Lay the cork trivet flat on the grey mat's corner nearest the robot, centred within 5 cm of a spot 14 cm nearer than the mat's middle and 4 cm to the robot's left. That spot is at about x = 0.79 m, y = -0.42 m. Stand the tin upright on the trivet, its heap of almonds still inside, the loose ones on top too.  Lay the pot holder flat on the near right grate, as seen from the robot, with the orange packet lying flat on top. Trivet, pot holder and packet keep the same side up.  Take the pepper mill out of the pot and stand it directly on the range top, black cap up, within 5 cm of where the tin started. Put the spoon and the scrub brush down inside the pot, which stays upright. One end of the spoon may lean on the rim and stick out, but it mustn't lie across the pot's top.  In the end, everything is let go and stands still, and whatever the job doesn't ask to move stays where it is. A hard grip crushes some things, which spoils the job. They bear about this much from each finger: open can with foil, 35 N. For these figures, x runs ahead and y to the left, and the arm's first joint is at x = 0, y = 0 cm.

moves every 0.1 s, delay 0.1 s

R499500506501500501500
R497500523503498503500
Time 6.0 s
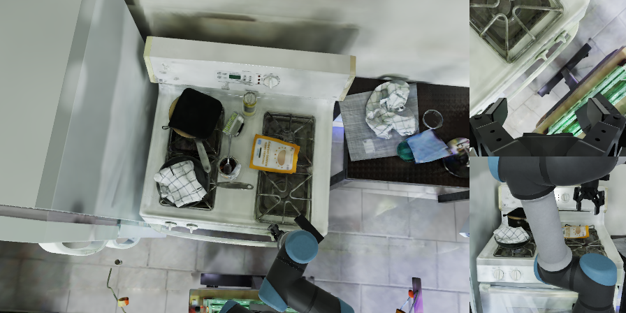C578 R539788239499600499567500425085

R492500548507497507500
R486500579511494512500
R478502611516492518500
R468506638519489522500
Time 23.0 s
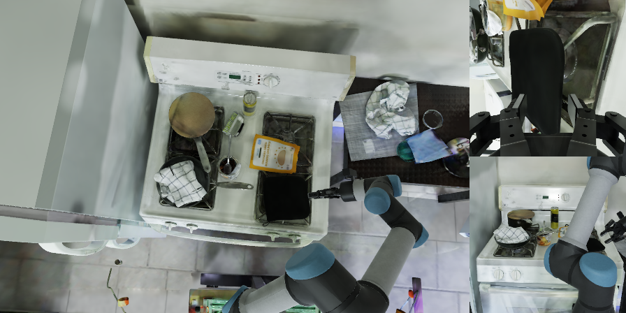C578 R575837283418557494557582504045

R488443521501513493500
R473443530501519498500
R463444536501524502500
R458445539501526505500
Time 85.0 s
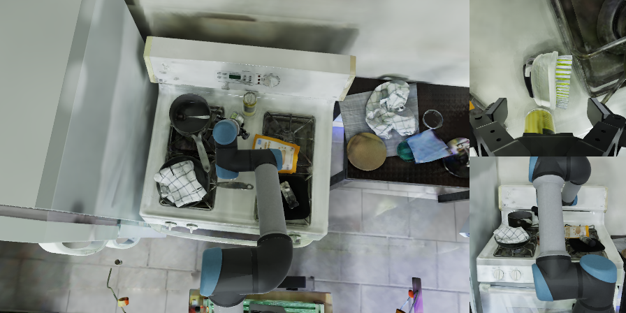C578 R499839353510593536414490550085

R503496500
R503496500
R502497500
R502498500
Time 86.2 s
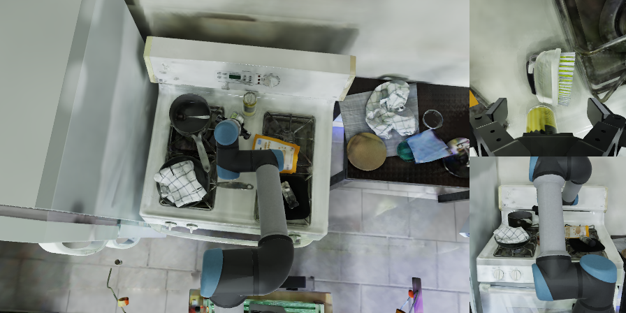C578 R500838353510592537414490550085

R498522507
R498524508500499500500
R498524508
R499525508
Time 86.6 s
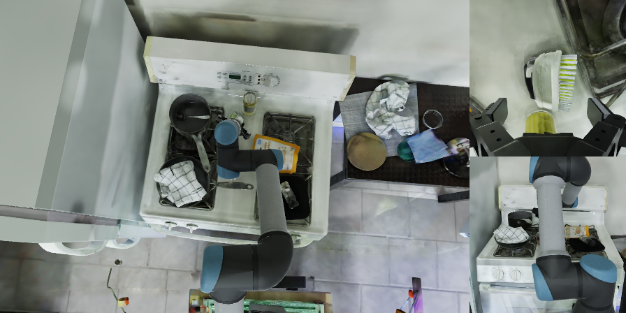C578 R500843355510592537414490550085

R499525508
R499525508
R500524508
R500523509
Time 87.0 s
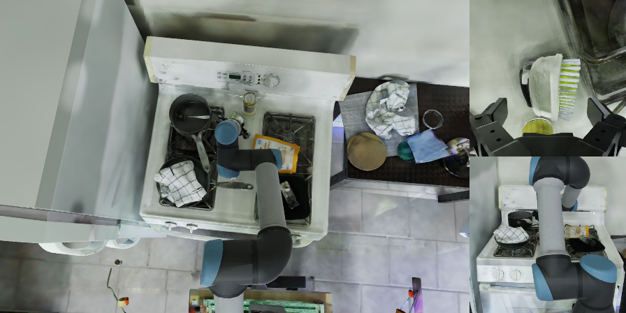C578 R500848356510592537414490549085

R501520508
R501518507
R501514505
R501511504
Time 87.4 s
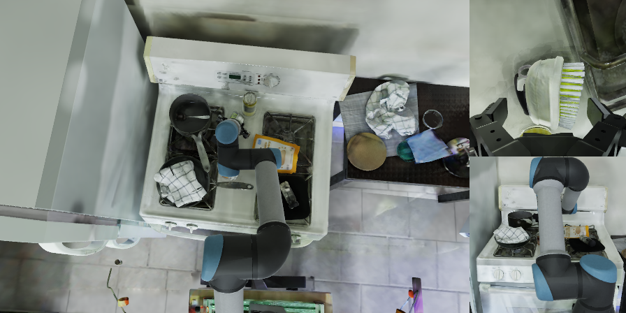C578 R500853358510592537413490549085

R500509503
R500507502
R500505502500500500460
R500504502500500500460
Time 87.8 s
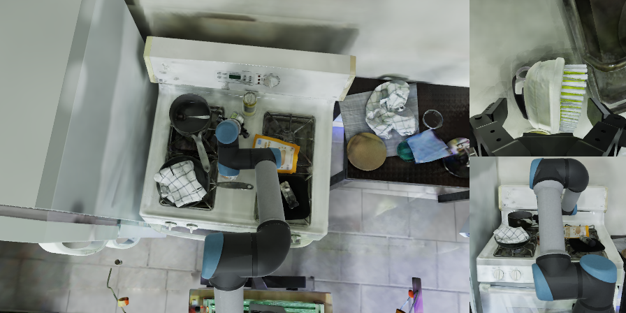C578 R500854358510592537413490549085

R500503501500500500460
R500503501
R500502501500500500471
R500501500500500500481
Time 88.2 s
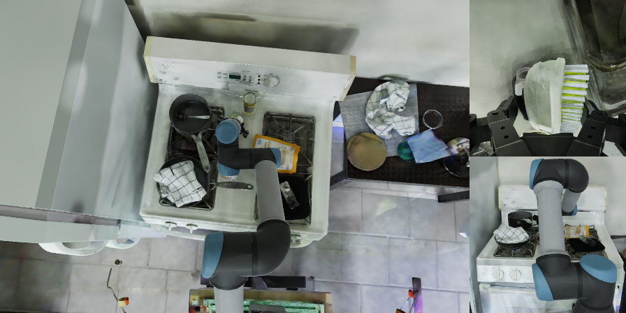C578 R500854359510592537413489549062

R500501500500500500481
R500501499500500500481
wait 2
R500502499
R500502499
R498479490
R495457481
R485439487499492500490
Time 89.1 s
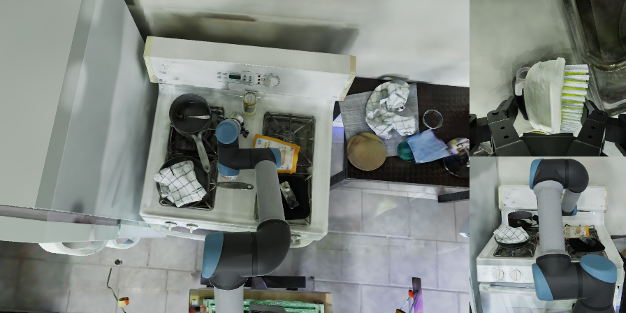C578 R500853358510592537413489549062

R475425497499485500490
R466419509498478500490
R471435511499481500490
R467433516499479500490
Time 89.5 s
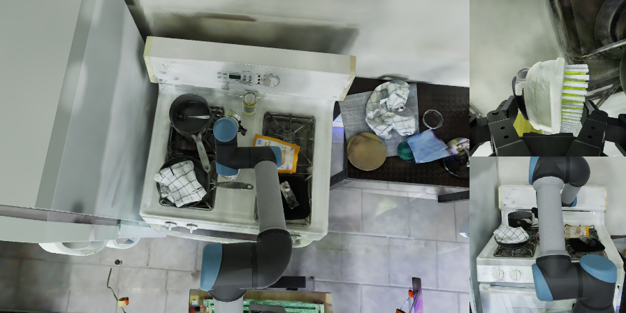C578 R495837357505593536408490539062

R465430518499477501490
R461424521499475501490
R468437517499479501490
R477453512500485500490
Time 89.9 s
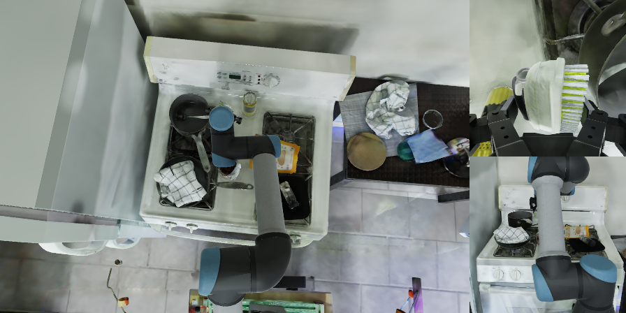C578 R488823362498594535403490521062

R485469507501491500490
R491481503501495500490
R494488502
R495491501
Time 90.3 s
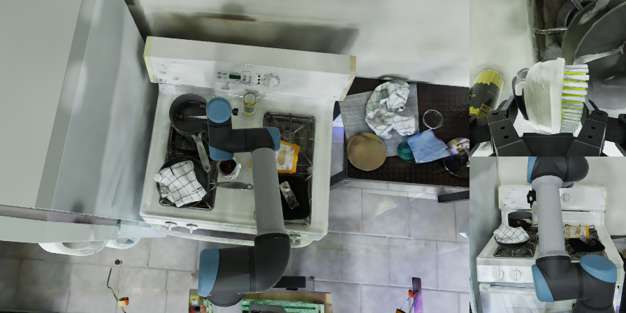C578 R485817363496594535402490514062

R496492500
R498494500
R499496500
hold
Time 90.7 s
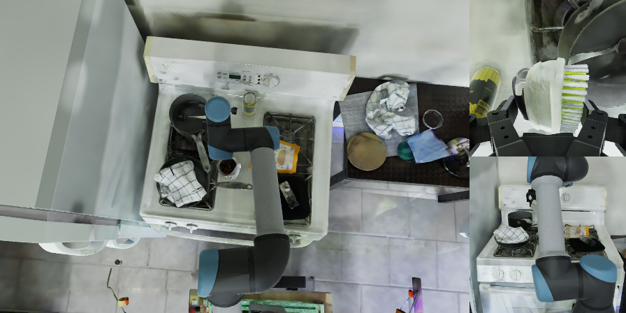C578 R484815363495593535401490513062

hold
hold
R501502500
R501502500
R501502500
R501502500
R501502500
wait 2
R468505505
R406513511502498500490
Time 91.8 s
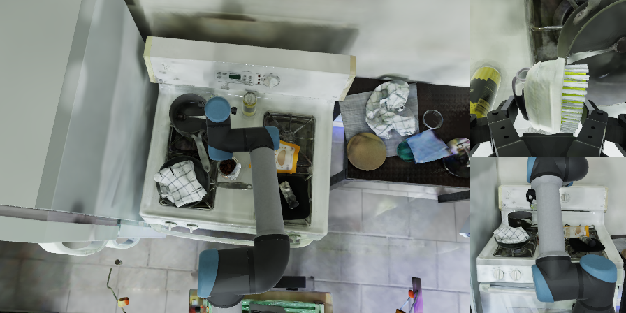C578 R483815364495593536401490513062

R373518511503497500490
R386516508503497500490
R416513504502497500490
R450508500
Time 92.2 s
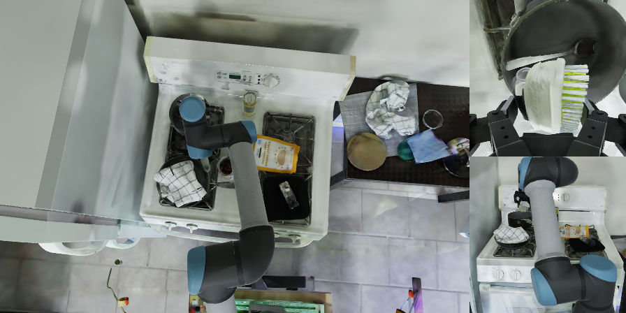C578 R461818366495593537401490511062

R474505500
R487503499
R494502500
R497502500
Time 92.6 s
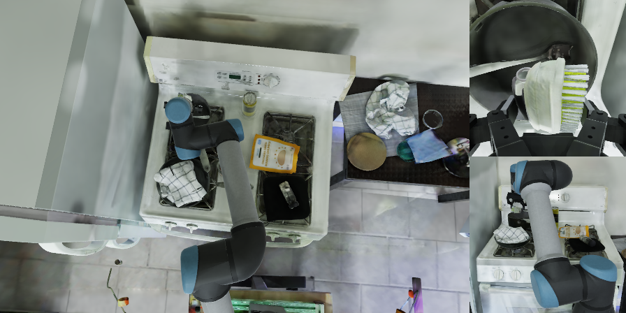C578 R452819366494592538401490510062

hold
hold
hold
hold
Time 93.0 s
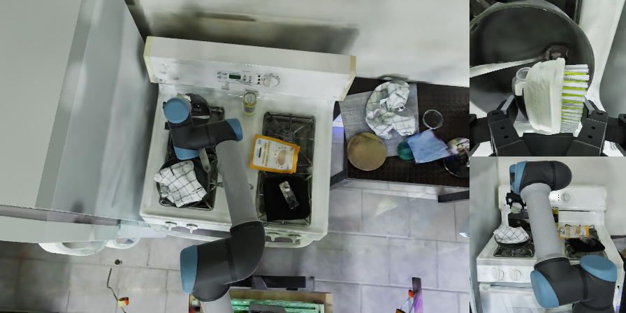C578 R451820366494592538401490510062

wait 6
R501505500
R501511500
R500516500
R500521500
R500524500
R500526500
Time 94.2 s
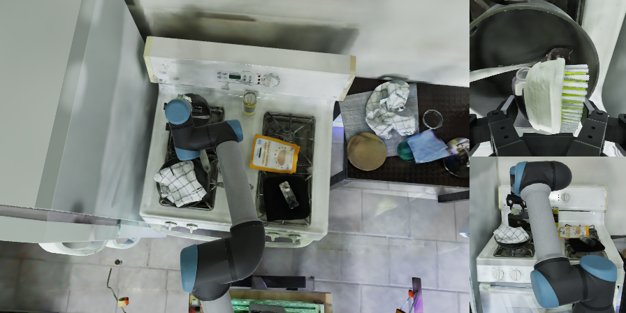C578 R452823366494592538401490510062

R500525500
R500525500
R499524500
R499523500
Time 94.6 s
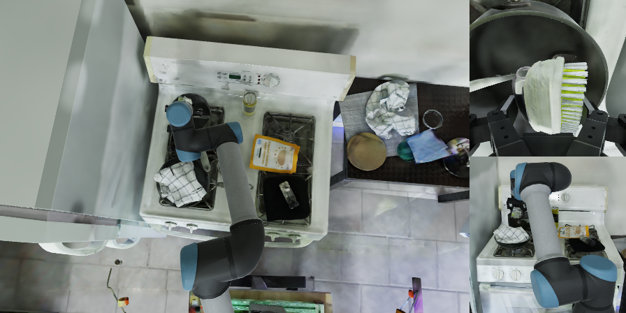C578 R452828366494592538401490510062

R499521500
R500517500
R500513500
R500509500500500500514
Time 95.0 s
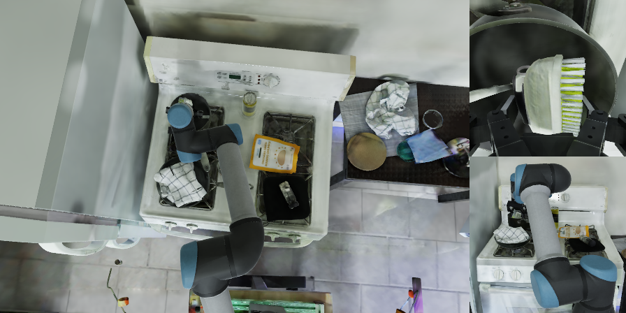C578 R452832366494592538401490510062

R499506500500500500513
R499505500500500500513
R499504500500500500513
R499503500500500500510
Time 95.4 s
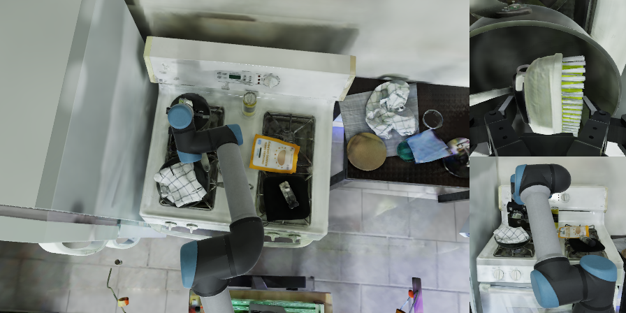C578 R452833366494592538401490510076

R499503500
R499502500
hold
hold
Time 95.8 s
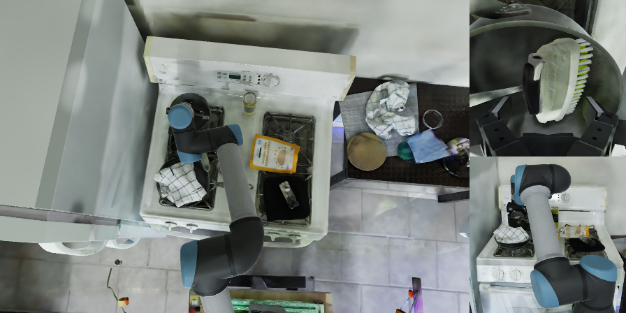C578 R452834366494592538401490510076

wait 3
R500477500
R500454500
R506447493498493498491
R512445488496486496491
R518451482495480495482
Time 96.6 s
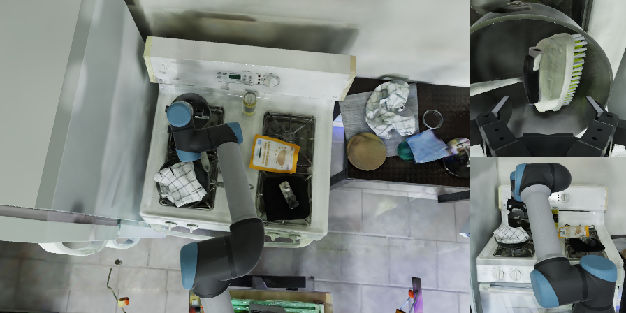C578 R452826365494593537401491507076

R523456479493475494482
R526459477493473494479
R527461475492472493481
R528462475492471493479
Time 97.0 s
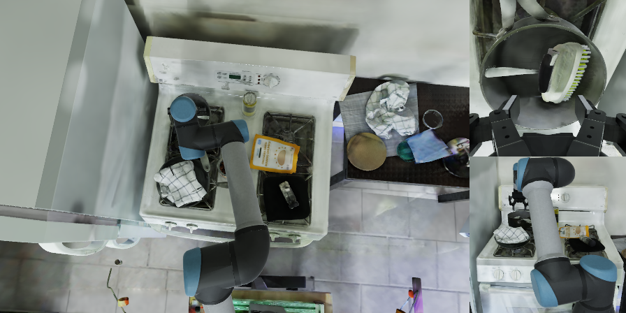C578 R457817360492595529401496487058

R528463474492471493481
R529463475492471493480
R529462475492471494482
R523470481495478495489
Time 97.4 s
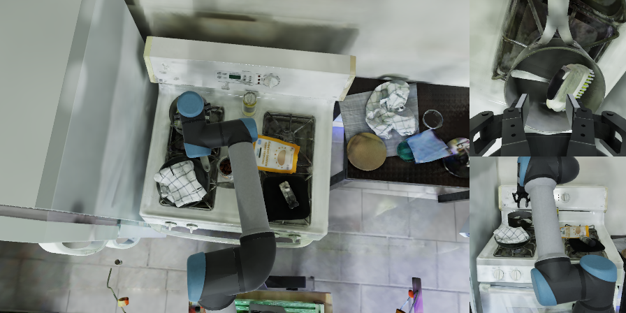C578 R463809354492598520407500464039

R516477487497485497491
R510484493499492498500
R506489497500496499500
R504491499
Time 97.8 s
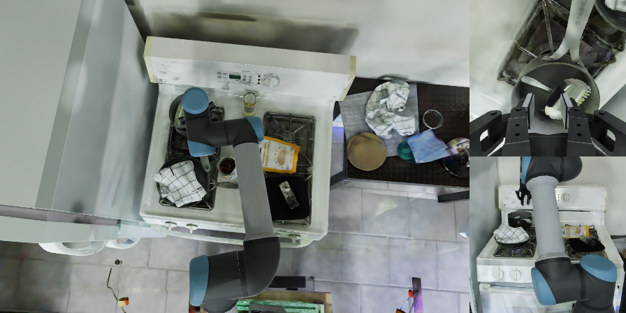C578 R466806351492598516412501452030

R503492500
R503493500
R502495500
R501497500
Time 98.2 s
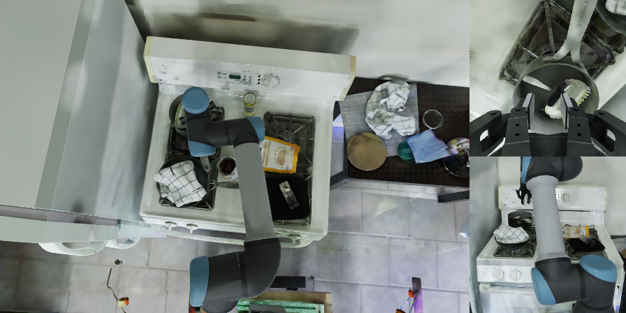C578 R467804351492598516412501452030

hold
hold
hold
R500502500
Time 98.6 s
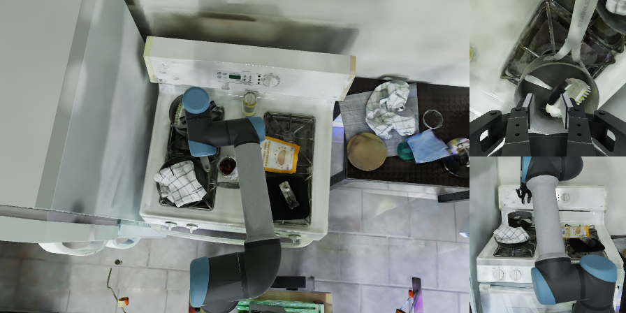C578 R467804351492598517412501452030

R500502500
R500502500
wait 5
R504504498499498500500
R515513492498494498500
R530525482497488496500
R547537469495481494500
R561548455493475492500
R570556442492470492500
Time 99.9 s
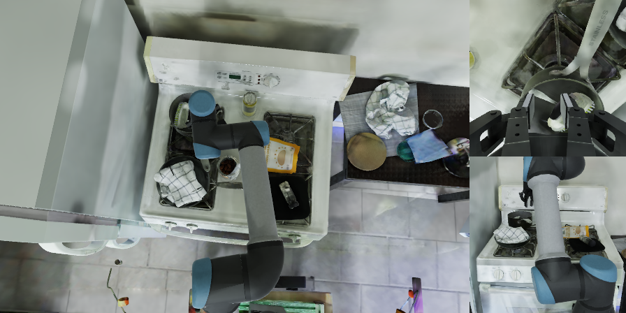C578 R475811346494599513418502443030

R573559433491468492500
R569557429491469493500
R560549432491472495500
R545537445493478496500
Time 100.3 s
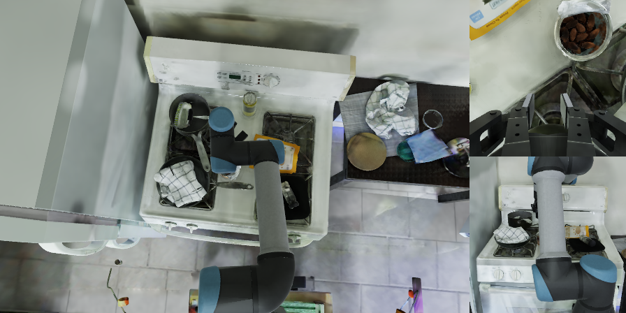C578 R492825330499600504436502423030

R529524462495486498500
R517513478497491499500
R509505489499496500500
R504501495
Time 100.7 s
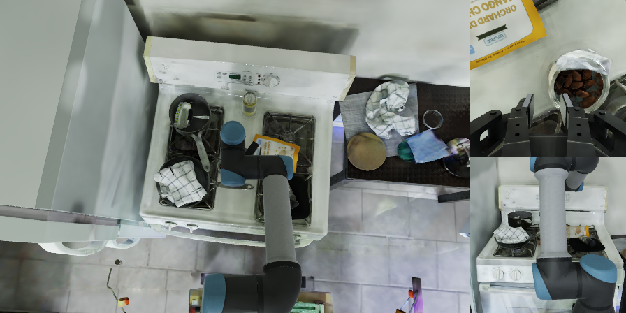C578 R499831321500600500445500416030

R502499498
R501498499
R500498500
hold
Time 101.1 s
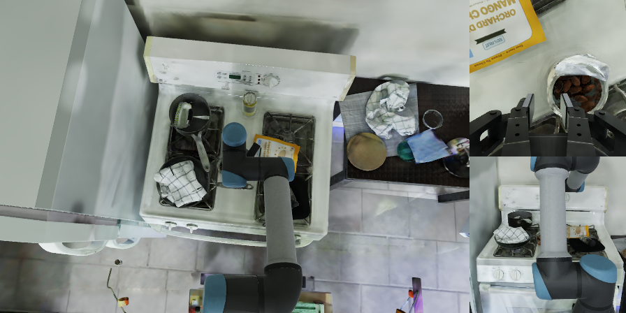C578 R500831321500600500446500416030

hold
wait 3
R499506500
R498512500500499500500
R498518500
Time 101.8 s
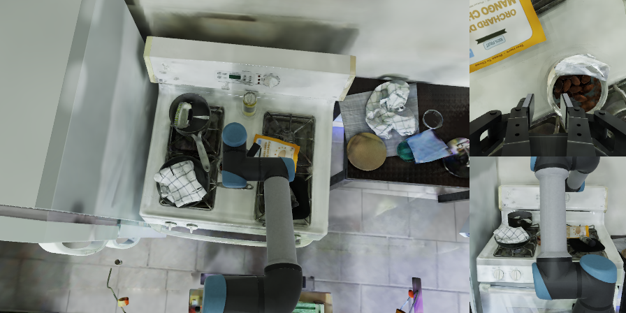C578 R500831321500600500446500416030

R497519499500498500500
R497522499
R496524498
R496526498499498500500
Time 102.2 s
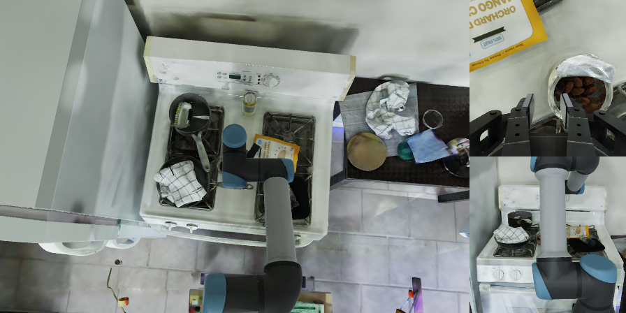C578 R499835321500600501447500415030

R496524498
R496525498
R497525498
R497522498
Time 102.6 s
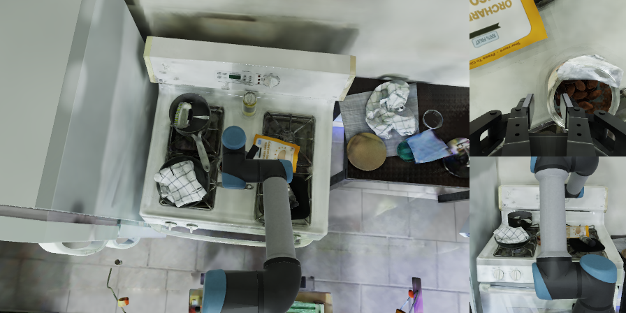C578 R499839321500600501447500415030

R497520498
R497518498
R498515498
R498512498
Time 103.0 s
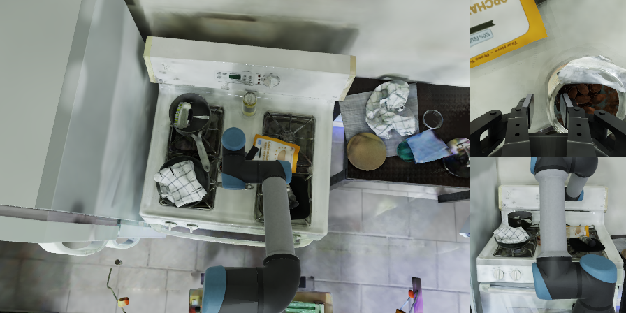C578 R499844321500600500447500415030

R498509498499499500470
R498507498499499500470
R498506498499499500470
R498505498
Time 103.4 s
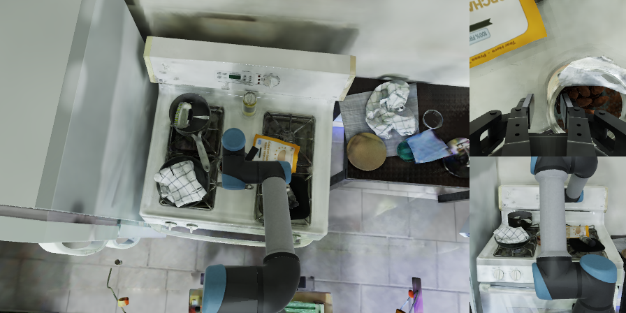C578 R499845321500600500448500415018

R498503499500499500482
R499502499500500500494
R499502499500500500494
R499502499500500500494
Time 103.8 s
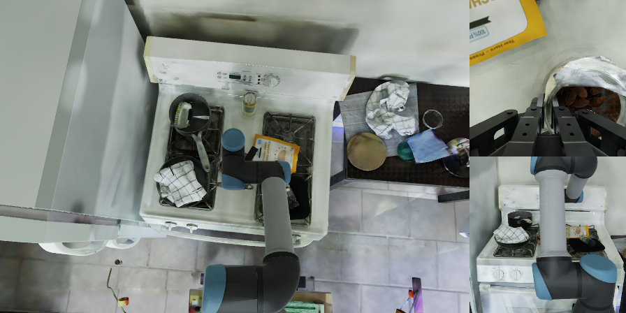C578 R499845321500600500448500414006

R500502498
R500502498
R500502498
R500502498
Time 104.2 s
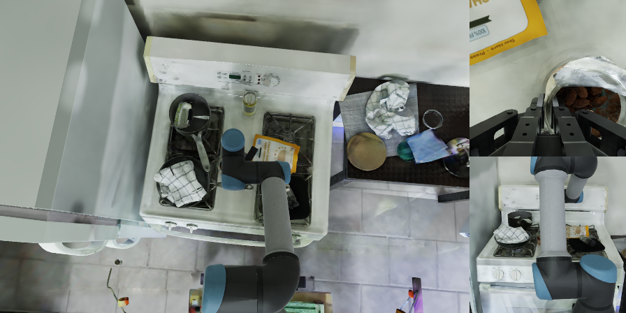C578 R498845321500600501448501414006

R507495503499493500494
R514487509499487500494
R518485512499482500494
R520483515499481500494
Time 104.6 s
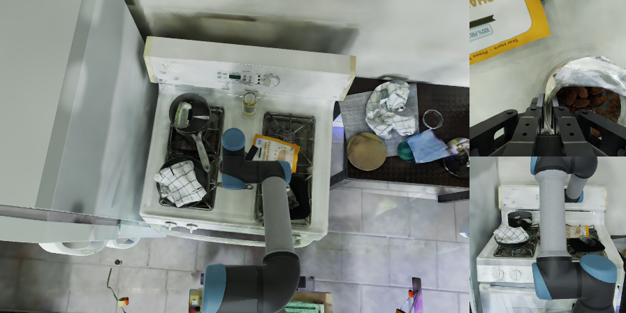C578 R500844322500600500454500411006

R520483516500481500494
R517486514500484500494
R500479512500483500494
R483471510500481500494
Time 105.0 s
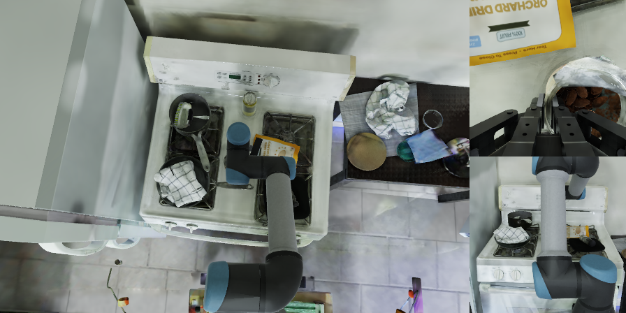C578 R503842325500600500467500406006

R472455507500482500494
R466442505500484500494
R489434501501483500494
R513430498501481500494
